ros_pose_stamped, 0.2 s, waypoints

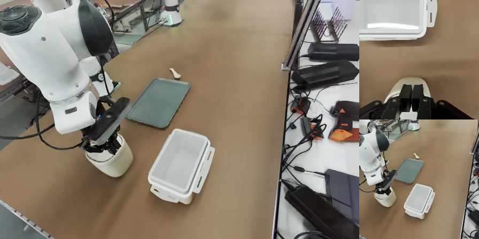R 503 -383 216, -1 0 -100, 1 -100 0, 0. Camera 843 -535 645, -34 56 -76, 91 41 -11
pose: {position: {x: 0.5027, y: -0.3834, z: 0.2158}, orientation: {x: -1.000, y: -0.004, z: 0.006, w: 0.001}}
gripper: {position: 0.0003}

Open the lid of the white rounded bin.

pose: {position: {x: 0.4413, y: -0.3832, z: 0.2087}, orientation: {x: -1.000, y: -0.006, z: 0.003, w: 0.000}}
gripper: {position: 0.0001}
